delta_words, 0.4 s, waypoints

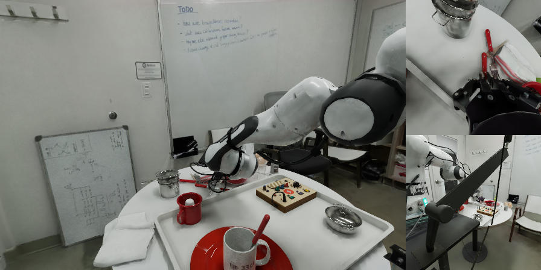R 16 461 822, -41 83 38, 36 -24 90, 12. Camera 480, -1 26 97, 100 4 0

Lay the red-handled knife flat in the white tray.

R right 4 up 88 near 8 ccw 9 close 12
